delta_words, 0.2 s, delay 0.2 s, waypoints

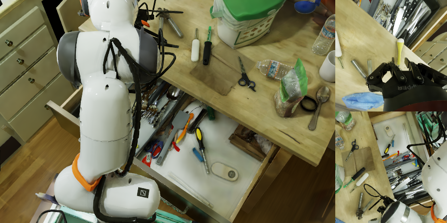R -148 965 926, -1 100 1, -100 -1 -3, 42. Camera 1032, 0 86 51, 100 0 0

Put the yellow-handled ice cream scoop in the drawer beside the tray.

R left 10 down 4 away 25 tipnear 1 close 1
